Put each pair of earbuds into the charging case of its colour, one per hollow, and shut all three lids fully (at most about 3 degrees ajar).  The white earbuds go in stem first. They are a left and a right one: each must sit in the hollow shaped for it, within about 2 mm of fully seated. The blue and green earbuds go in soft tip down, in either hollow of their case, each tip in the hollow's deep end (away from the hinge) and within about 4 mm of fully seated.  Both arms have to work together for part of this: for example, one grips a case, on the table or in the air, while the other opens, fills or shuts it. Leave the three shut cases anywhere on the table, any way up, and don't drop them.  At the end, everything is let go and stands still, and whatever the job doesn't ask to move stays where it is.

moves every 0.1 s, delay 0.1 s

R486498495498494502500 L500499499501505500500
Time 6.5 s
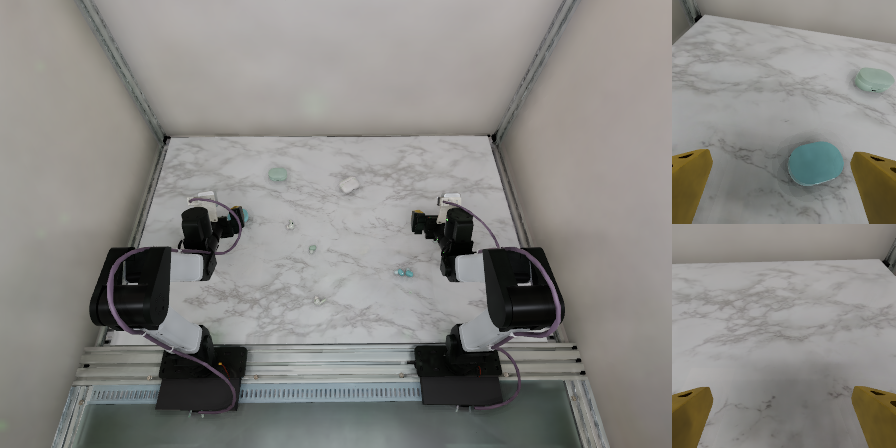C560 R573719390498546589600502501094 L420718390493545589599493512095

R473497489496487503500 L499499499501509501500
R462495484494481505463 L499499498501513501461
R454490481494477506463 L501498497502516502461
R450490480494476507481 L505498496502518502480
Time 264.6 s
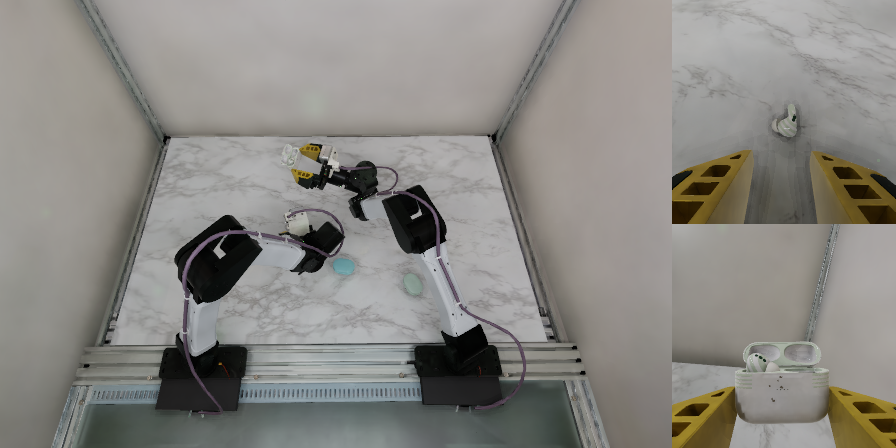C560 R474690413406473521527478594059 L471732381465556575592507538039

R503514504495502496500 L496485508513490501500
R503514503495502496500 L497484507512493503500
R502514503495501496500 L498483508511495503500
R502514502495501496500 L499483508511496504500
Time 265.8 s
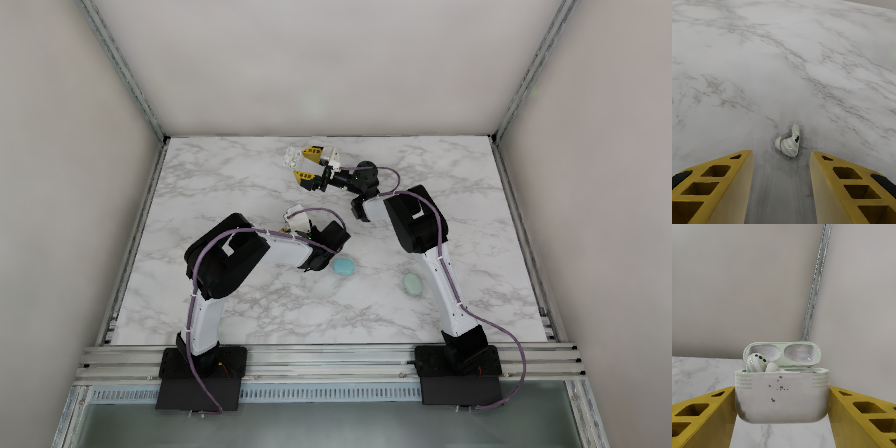C560 R475694414406477524528482594059 L470729383456547576587503549039

hold
hold
hold
hold
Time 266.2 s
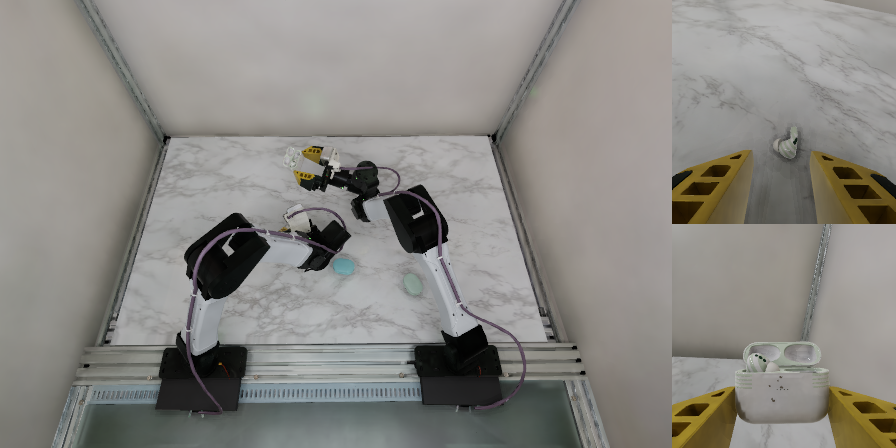C560 R475694414406477524528482594059 L470728384456547577587502549039

L500502502
L499502503500500499500
L497508507
L495513509
L494515508500500500500
L492515508
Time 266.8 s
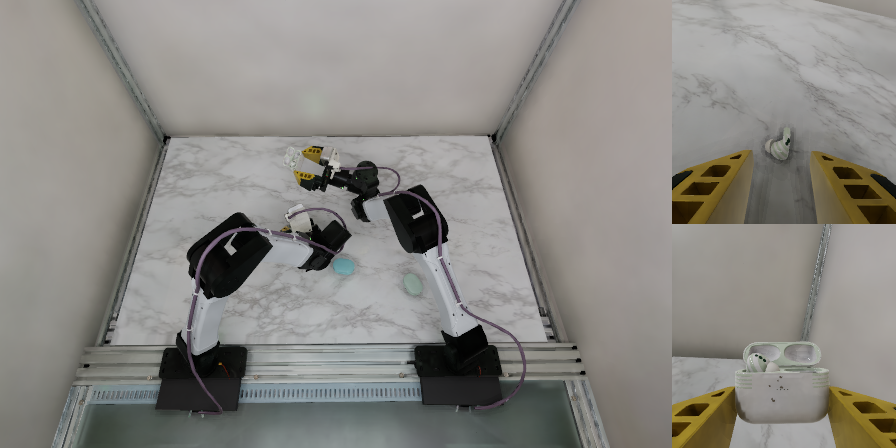C560 R475694414406477524528482594059 L471730385457546578587499548039

L491514507
L490514505
L489514504497501502500
L489515503497501502500
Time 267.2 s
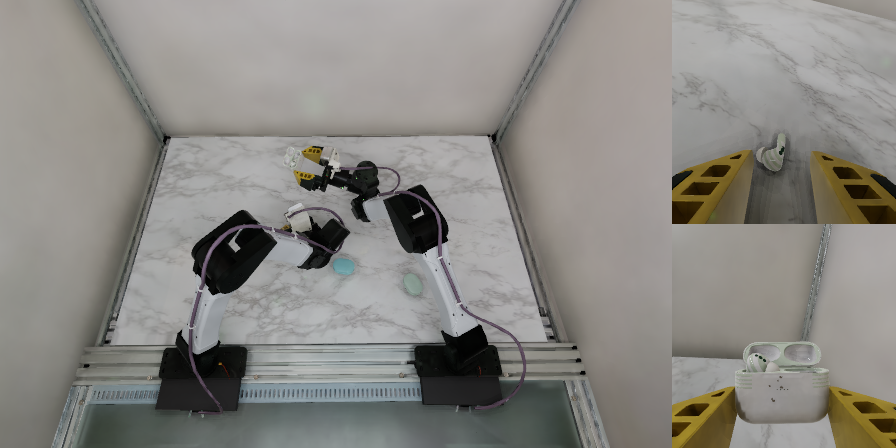C560 R475694414406477524528482594059 L471732388457545579587497549039

L490513501496501502500
L491513500496501501500
L492512500496501501500
L492513499496501501500
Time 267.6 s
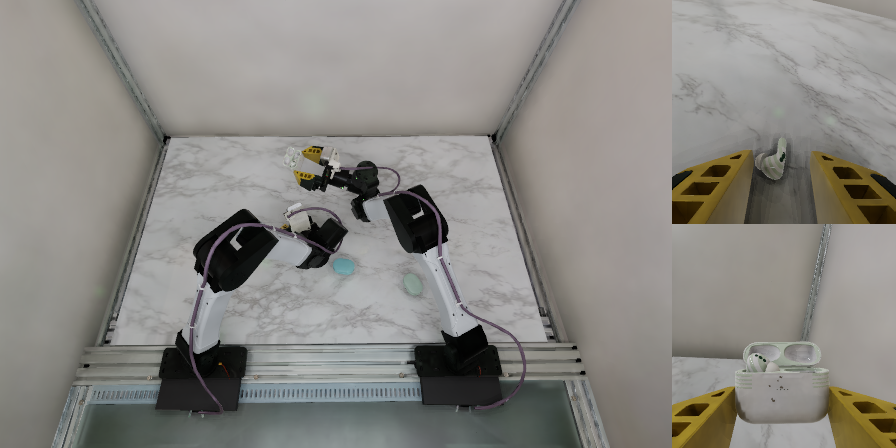C560 R475694414406477524528482594059 L470733389457544579587497549039

L491513499496501501500
L491512498496501501495
L492511498495501501495
L493511498495501501494
